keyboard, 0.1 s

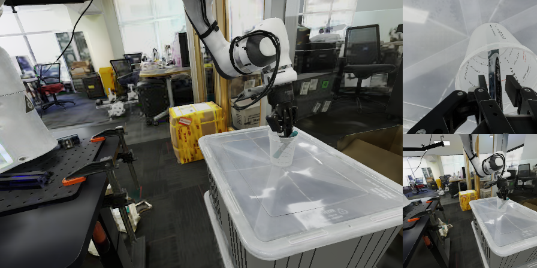R 246 286 560, 14 97 -22, 80 1 59, 30. Camera 380, -4 41 91, 100 9 0

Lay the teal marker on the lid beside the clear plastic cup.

-
